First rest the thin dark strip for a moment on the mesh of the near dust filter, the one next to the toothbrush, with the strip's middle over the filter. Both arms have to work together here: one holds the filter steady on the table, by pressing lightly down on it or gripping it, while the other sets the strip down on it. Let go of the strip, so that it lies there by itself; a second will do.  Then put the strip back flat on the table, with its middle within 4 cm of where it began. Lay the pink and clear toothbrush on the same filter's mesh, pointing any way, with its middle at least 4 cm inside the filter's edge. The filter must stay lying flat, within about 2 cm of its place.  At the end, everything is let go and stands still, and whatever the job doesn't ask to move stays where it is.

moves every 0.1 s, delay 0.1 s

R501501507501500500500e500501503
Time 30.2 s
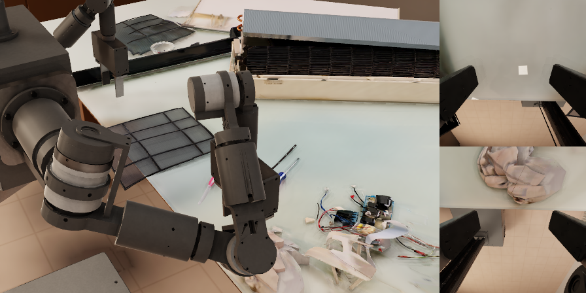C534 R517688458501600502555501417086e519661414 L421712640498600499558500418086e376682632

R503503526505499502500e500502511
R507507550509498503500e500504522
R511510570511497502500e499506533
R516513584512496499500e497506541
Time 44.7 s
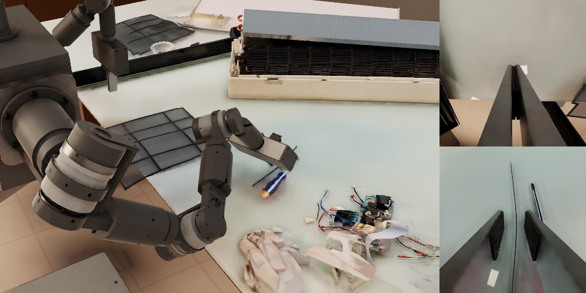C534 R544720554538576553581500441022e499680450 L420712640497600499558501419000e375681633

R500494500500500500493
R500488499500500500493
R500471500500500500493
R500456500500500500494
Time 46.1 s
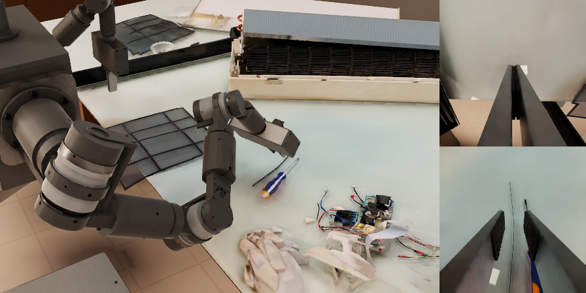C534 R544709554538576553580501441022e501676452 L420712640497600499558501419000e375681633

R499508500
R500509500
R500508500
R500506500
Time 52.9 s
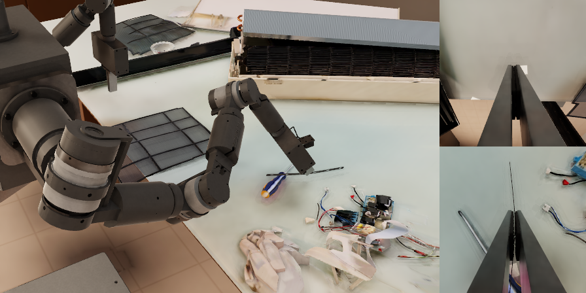C534 R562713537551584519534501406001e500670462 L420712640497600499558501419000e375681633

R500503500
R500502500
R500502500499499499500e504497498
R500502500e504497498
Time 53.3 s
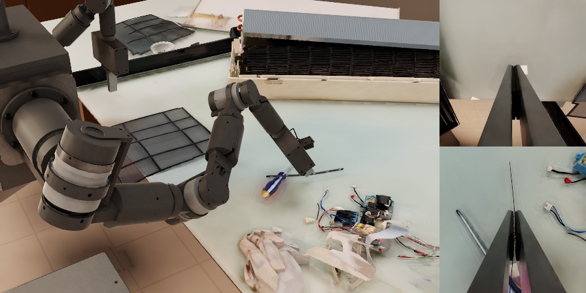C534 R561715537551584519534501406001e500670462 L420712640497600499558501419000e375681633

R501502500
R500502500
R500502500
R500503500
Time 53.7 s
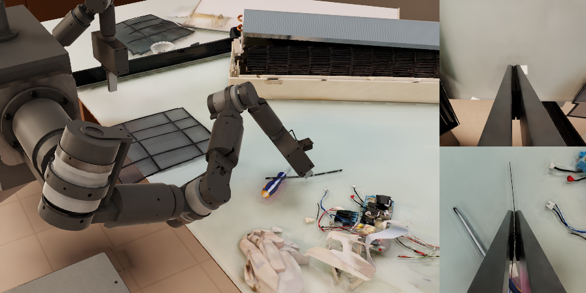C534 R561716538552584519535500406001e500670462 L420712640497600499558501419000e375681633

R500503500
R500502500
R500501500500500500530
R500501500500500500530
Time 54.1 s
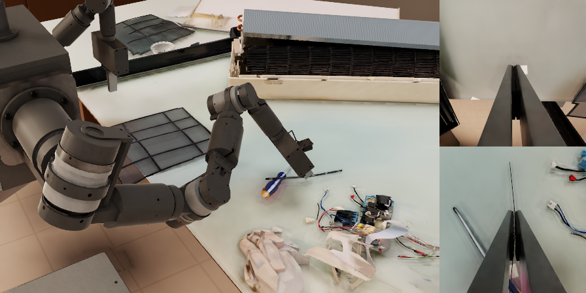C534 R561716538552583519535500406010e500670462 L420712640497600499558501419000e375681633

R500500500500500500510
hold
hold
hold
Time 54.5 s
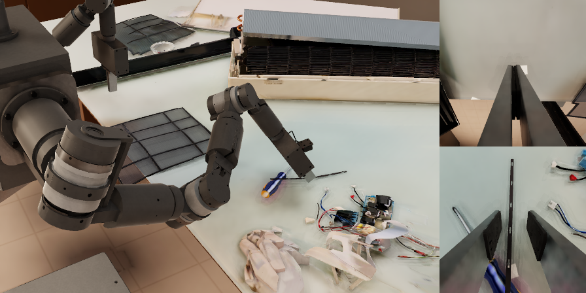C534 R561716538552583519535500406030e500670462 L420712640497600499558501419000e375681633

hold
hold
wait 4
R500506502500502502494
R499511505500503504494
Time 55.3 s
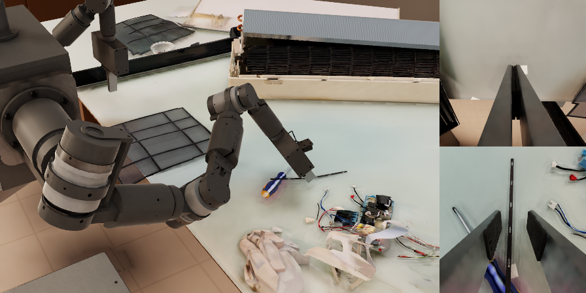C534 R562717537551584518534500406028e500670462 L420712640497600499558501419000e375681633

R498509504500502503500
R499503502500500501480
R500500501500500500480
hold
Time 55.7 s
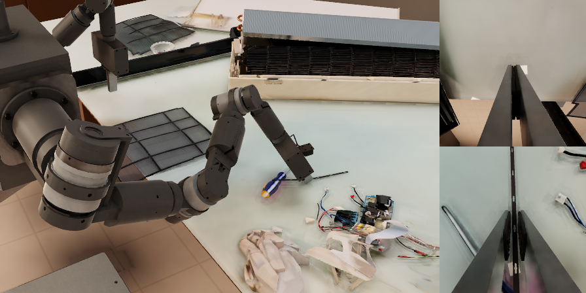C534 R561720538549585517531501405006e499669464 L420712640497600499558501419000e375681633

hold
hold
hold
R500494500500500500506
R500488500
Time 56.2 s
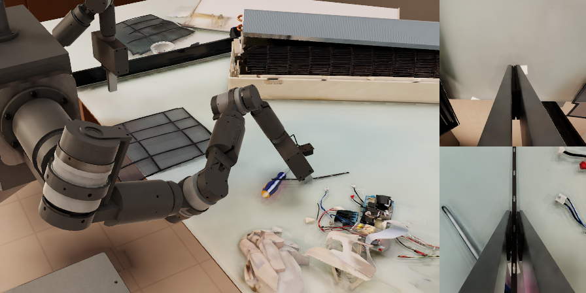C534 R561720538549585517531501405004e499669464 L420712640497600499558501419000e375681633

R501478500502500493500
R501469500504500486500
R501468499502495492500
R500468499500490499500
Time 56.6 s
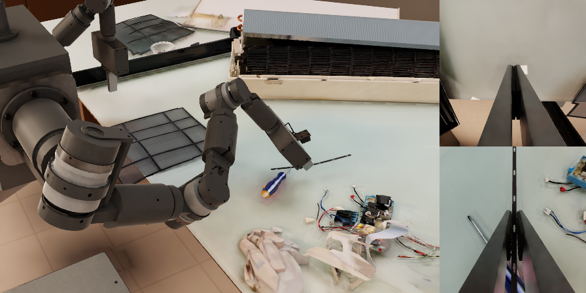C534 R561709539558579521533501406004e500670462 L420712640497600499558501419000e375681633

R501481499501494500500
R501496499
hold
hold
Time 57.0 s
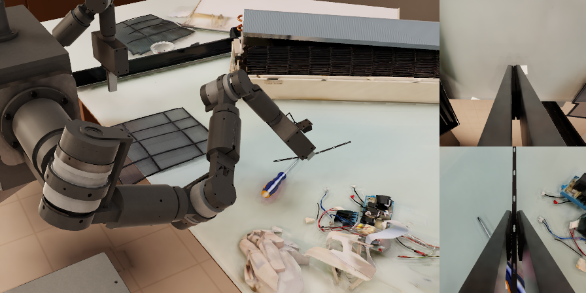C534 R561702539557578526540501408004e503669459 L420712640497600499558501419000e376682633

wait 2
L509504489e507502494
L530514463499501501500e524506480
L552520434498502500500e540507463
L561516418500504498500e546504453
